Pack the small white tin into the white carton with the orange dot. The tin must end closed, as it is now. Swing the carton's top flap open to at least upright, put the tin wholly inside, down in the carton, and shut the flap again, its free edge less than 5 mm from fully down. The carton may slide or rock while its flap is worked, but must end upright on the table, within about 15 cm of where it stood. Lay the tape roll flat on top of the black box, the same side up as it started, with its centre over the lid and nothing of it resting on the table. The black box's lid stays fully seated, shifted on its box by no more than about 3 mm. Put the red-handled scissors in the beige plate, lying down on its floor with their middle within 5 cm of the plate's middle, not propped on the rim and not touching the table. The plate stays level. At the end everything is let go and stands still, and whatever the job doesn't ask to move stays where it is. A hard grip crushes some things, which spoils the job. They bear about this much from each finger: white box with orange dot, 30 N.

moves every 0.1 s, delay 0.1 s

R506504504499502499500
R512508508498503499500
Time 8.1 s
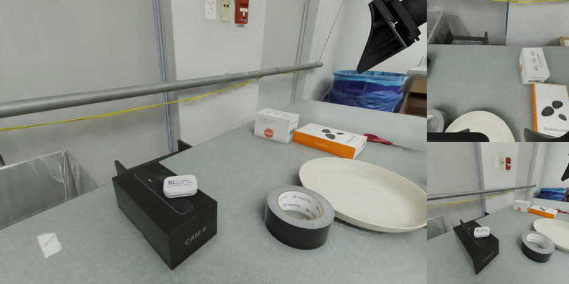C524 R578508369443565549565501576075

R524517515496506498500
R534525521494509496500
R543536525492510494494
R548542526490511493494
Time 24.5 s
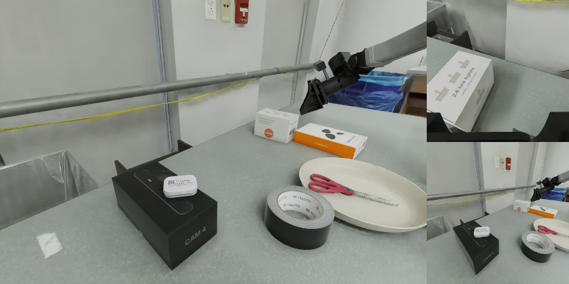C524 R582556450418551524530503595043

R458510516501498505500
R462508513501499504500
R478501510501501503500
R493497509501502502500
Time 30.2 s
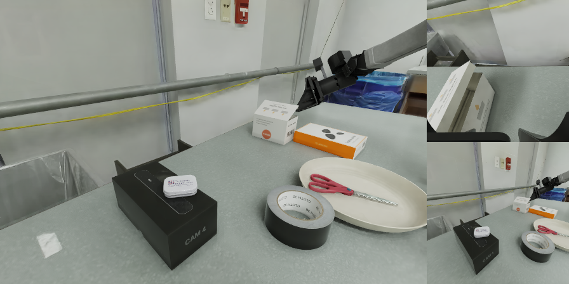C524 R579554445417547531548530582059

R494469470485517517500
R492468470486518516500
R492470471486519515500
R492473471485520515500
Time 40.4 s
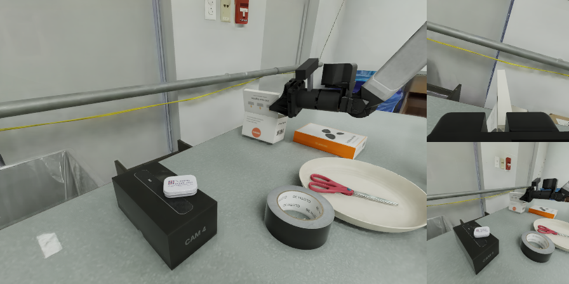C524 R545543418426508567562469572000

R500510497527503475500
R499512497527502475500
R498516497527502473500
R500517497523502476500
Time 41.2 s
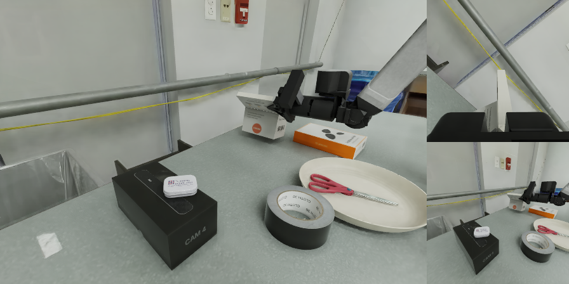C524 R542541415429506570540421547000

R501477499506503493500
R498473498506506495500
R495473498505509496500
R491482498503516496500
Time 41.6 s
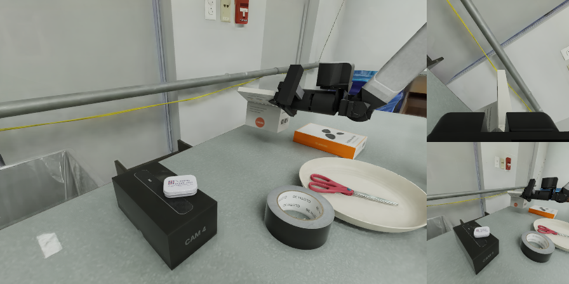C524 R542535415432506573536416541000

R489489498502521496500
R491495499501527497500
R494502500500530497500
R498514503498534495500
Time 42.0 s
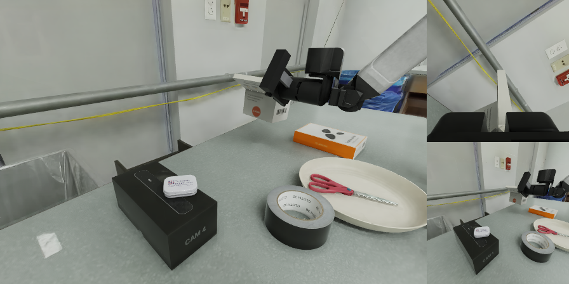C524 R536525412444501583544416531000

R501525504496536493500
R503529504495538493500
R505528503495538493500
R507527502495537494500
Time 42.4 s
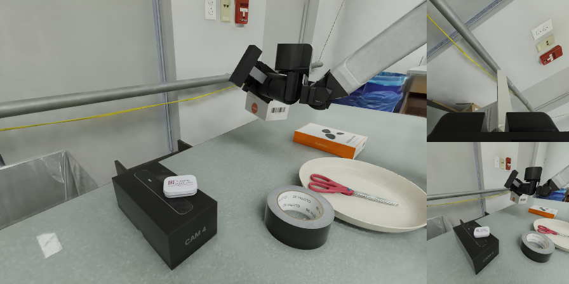C524 R532524413468500595551416518000

R508527501495535494500
R509529500496532494500
R509531499496529493500
R508535497495524492500
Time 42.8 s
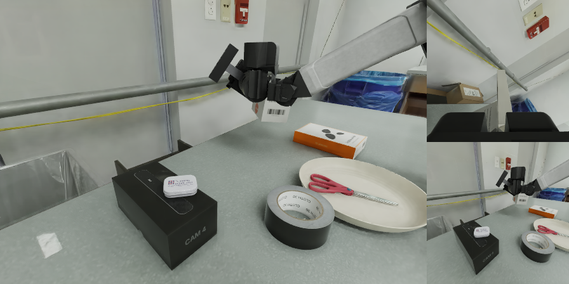C524 R531524415503501600556417500000

R506537496495521492500
R505542494496515492500
R505546494496510492500
R504550494496507492500
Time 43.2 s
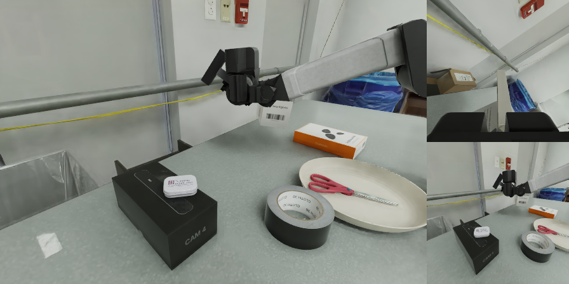C524 R532529416521503598554416491000

R502550495497505494500
R500546496498504497500
R500542496499503499500
R500536496500502501500
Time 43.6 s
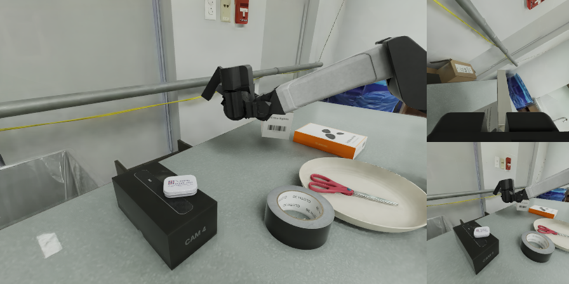C524 R533538415525504597551415490000

R500533496500502502500
R500529496
R501528496
R501527496
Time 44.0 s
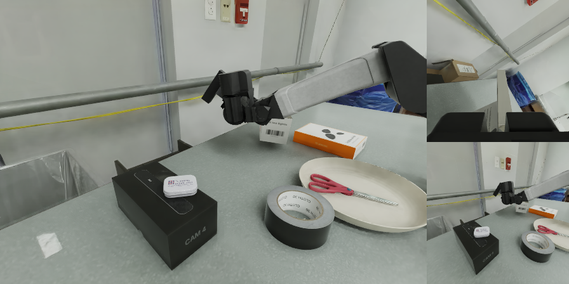C524 R533540415526504597554417489000

R501527496499501497500
R501527496499501496500
R501527496499501496500
R502525496498501495500
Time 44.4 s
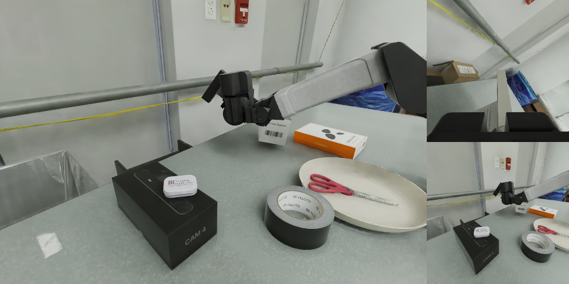C524 R532542415526504596556418488000

R502518497498501495500
R501506498
R500497500
R500495501
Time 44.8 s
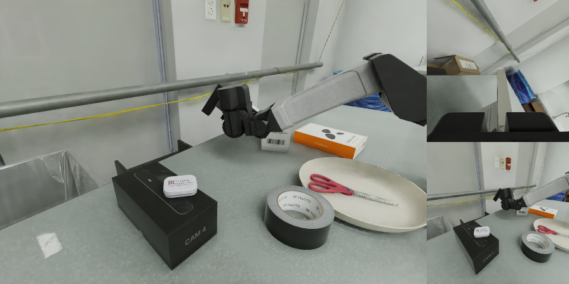C524 R533548414527504596553416489000

R500495501
R500496501
R499496501
R499495501
R499495501
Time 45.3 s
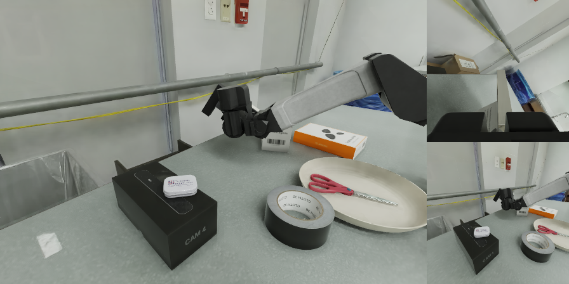C524 R533548414527504596552415489001

R499497501
R500498501
hold
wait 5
R500499500500499501519
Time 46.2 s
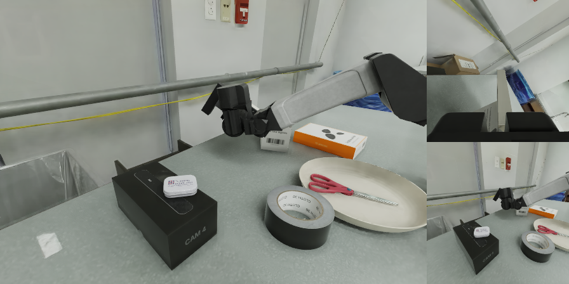C524 R533548414527504596552415489000

R499498500500499501519
R499498498500499501531
R499498497500499501514
R497498486500499501515
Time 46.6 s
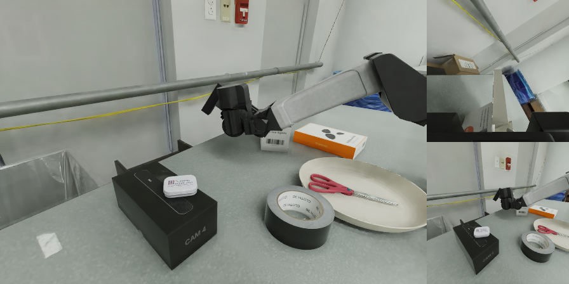C524 R533548414527504596552415489033

R495496474
R493493464500499501509
R491489457500500501505
R492488462499498502506
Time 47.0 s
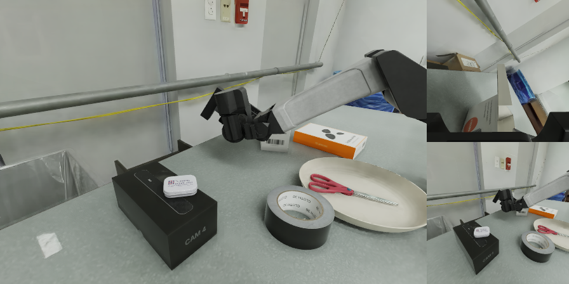C524 R532550410526505596551415490044

R496490470498498502500
R498492475494494503500
R498494475491490503500
R495495473487485503505
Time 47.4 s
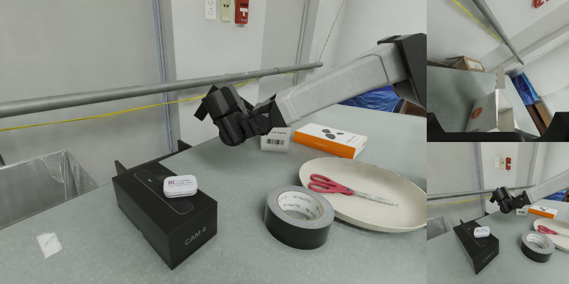C524 R528547397521508598554416495049

R491496471484481504505
R484497467482478506500
R481499465481477507500
R481501466480477507500
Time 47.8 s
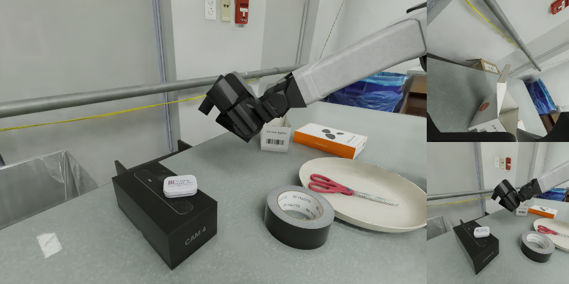C524 R527544391508519598556418511054

R482503467480477506500
R483504467480476505505
R483503465480476505505
R482503463480476505505
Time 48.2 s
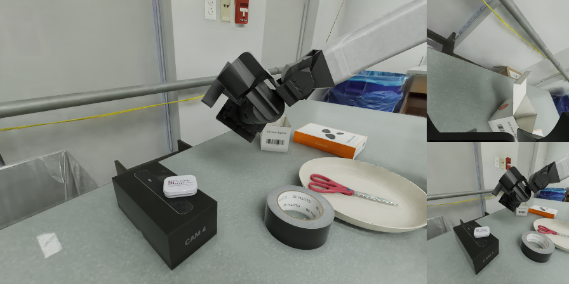C524 R523543381483537591555427540058

R481501462480476506500
R482501461480476506500
R483501461480475505500
R484502460480475505505
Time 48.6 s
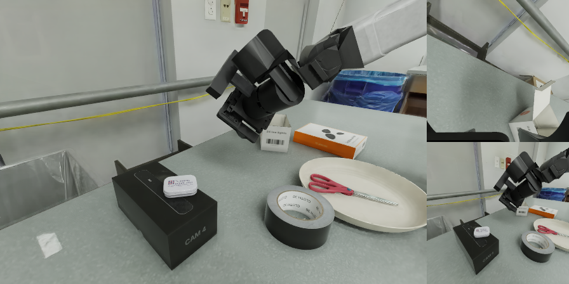C524 R519542373465549580550437560060

R484502459480475505505
R484501458481475505500
R484500457481475505500
R485499457481474504500
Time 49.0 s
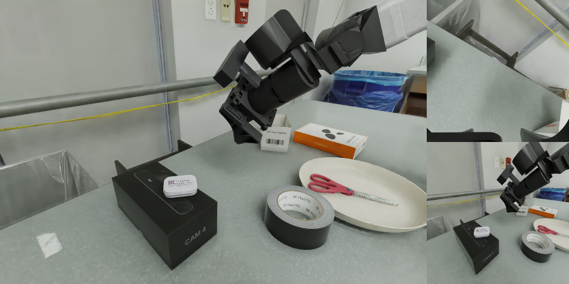C524 R514542364447559561538453579065

R486499457481474504500
R487499457481474504505
R489499457481474504505
R490500455480473504505
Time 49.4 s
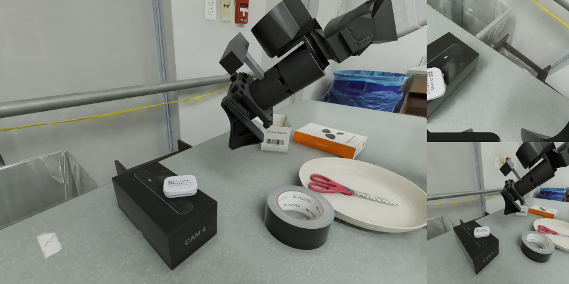C524 R508540351430563533519472594068

R490499455480473504500
R489500458481475504500
R486501461482476504500
R483505469486481504500
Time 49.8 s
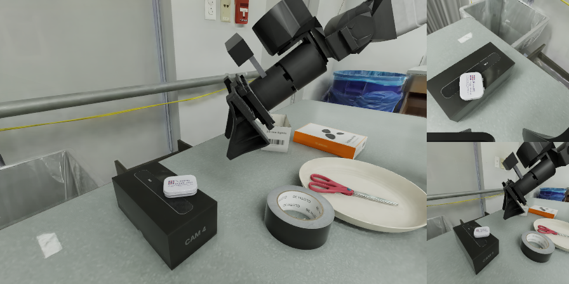C524 R504541340423564505498490599071

R480512476490486503500
R480524484493491500500
R480531488496494498500
R485524492497496499500
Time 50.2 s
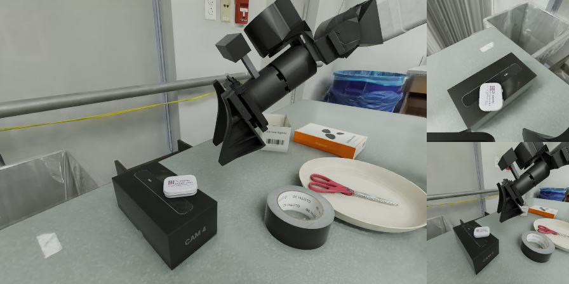C524 R499542334421561490486498599071

R490514495498498500500
R494505494498498501500
R494502495499498501500
R494502494
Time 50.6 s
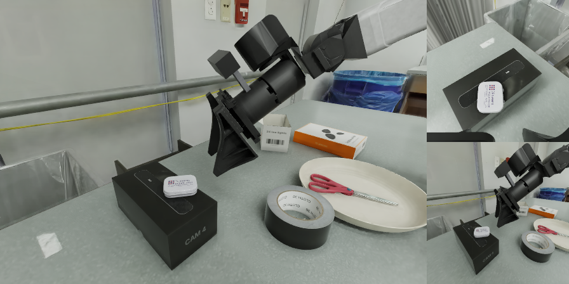C524 R497546334422562489485499599071

R495503494
R496504495
R499507496
R500507498
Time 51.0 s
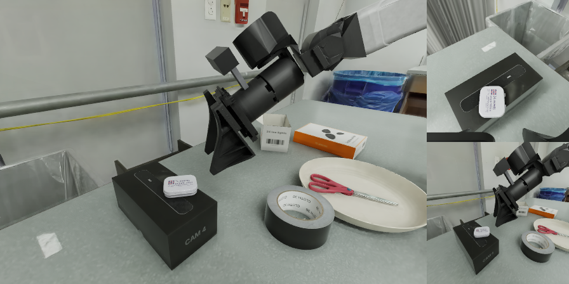C524 R496545333421560488484499599071

R501504499
hold
hold
hold
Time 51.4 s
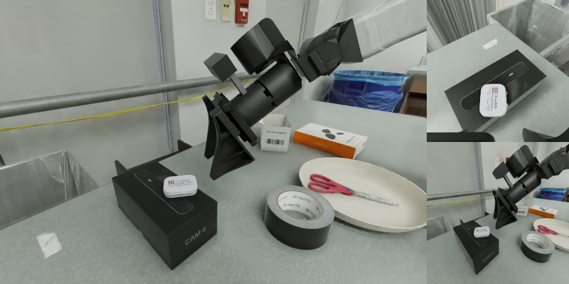C524 R496547333422561487484500599071

R493501497
R485504495
R477507492500499500500
R476513490
R482517492499500497500
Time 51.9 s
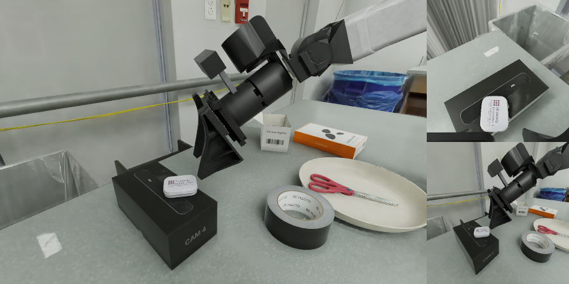C524 R489546331420558486482499598071

R487518494499501496500
R494519498499502496500
R497519501500503496500
R500519503500503497500
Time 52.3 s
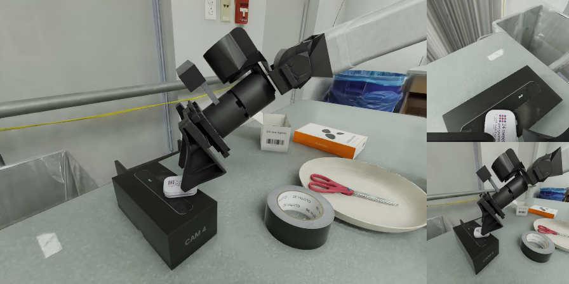C524 R484550328421559484480500598071

R500519504501503497500
R500514504
R500509504
R499506504
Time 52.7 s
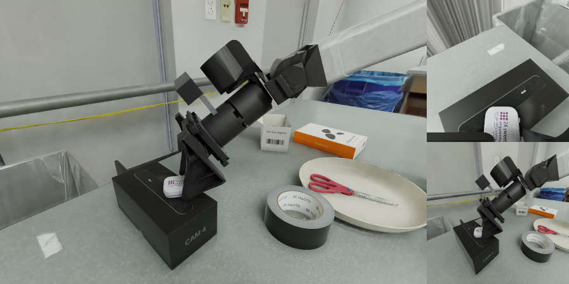C524 R484554328422561484480501598071

R499503504
R499504504
R499504504
R499503503
R499503502
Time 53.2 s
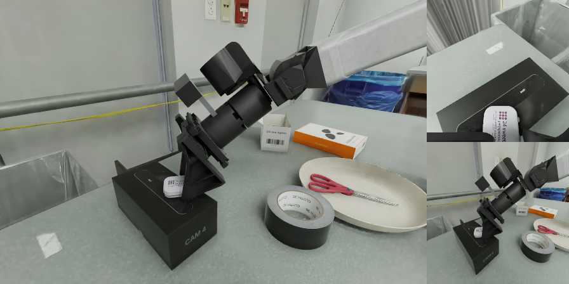C524 R484555328422561485481501598071

hold
hold
hold
hold
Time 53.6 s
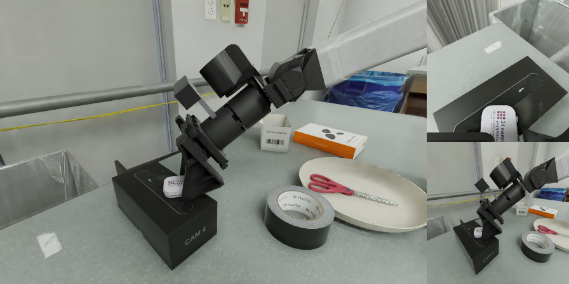C524 R484556328422561486482500598071

hold
R500499500499499501489
R500499500499499500489
R501499500500500500483
R501500500500500500493
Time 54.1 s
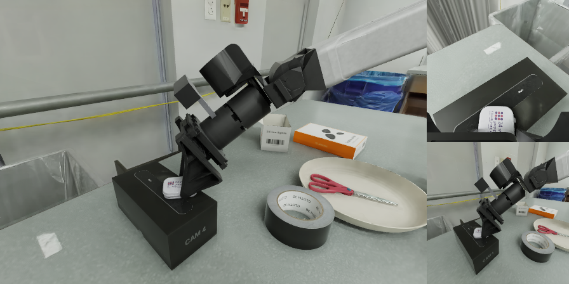C524 R483555328422561486482500598054

R501500500500500500484
R501500500500500500489
R501498500500500500482
R501496500499500500483
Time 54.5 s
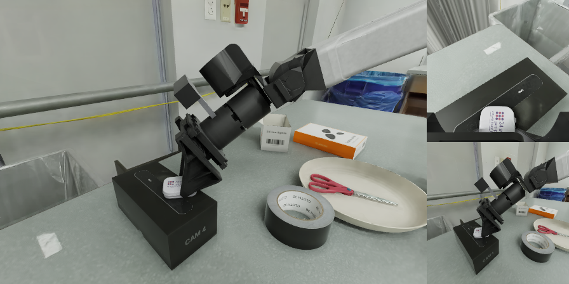C524 R483555328422561486482500598049

R501485500499500502480
R501475500499500504480
R505465504499500506478
R509455508499499507490
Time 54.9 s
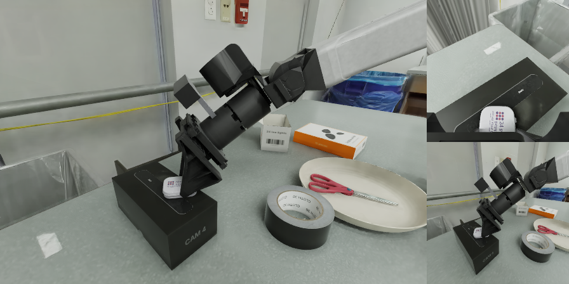C524 R483555328422561486483501599048

R521450519499499507490
R529448530499499508490
R541452544500499507490
R546456551501499506490
